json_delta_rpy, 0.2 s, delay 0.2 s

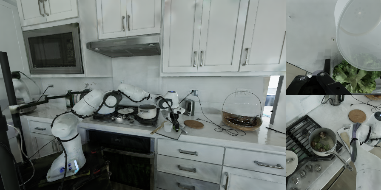R 759 -288 25, 17 -3 -99, 55 83 7, 64. Camera 55 -817 473, 55 82 -17, 83 -56 0

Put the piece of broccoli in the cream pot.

{"arm": {"position": {"x": 0.4, "y": 0.0, "z": -0.3}, "rotation": {"roll": 0.0, "pitch": -0.2, "yaw": 0.0}, "grip": 0.11}}
